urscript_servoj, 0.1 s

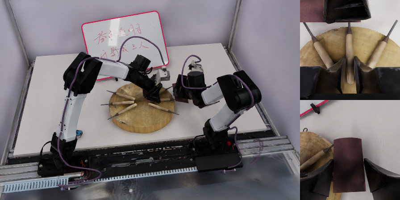R joints 16 68 12 32 9 23, 308 -228 75, 91 10 -40, -3 -95 -30, 66. L joints -48 119 81 -13 33 33, 277 -115 64, -5 -76 -64, -100 6 1, 15. Camera -739 62 1041, 72 -10 -69, -13 -99 0
servoj([0.2769, 1.1888, 0.2155, 0.5550, 0.1535, 0.4046]) # right
rq_move(56) # right
servoj([-0.8354, 2.0710, 1.4110, -0.2205, 0.5779, 0.5718]) # left
rq_move(209) # left

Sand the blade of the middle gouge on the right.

servoj([0.3115, 1.1032, 0.1965, 0.4025, 0.1847, 0.4416]) # right
rq_move(116) # right
servoj([-0.8403, 2.0985, 1.3918, -0.2649, 0.5668, 0.5729]) # left
rq_move(255) # left
